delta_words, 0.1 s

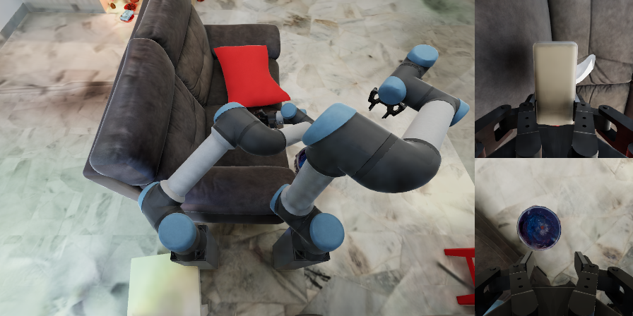R 588 742 634, 9 99 9, 71 0 -71, 50. L 80 1043 832, -89 38 24, -37 -92 10, 34. Camera 1612, 0 87 48, 100 0 0

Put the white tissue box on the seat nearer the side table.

R right 0 tipaway 0 open 1 L left 1 down 9 near 1 tipaway 0 close 34
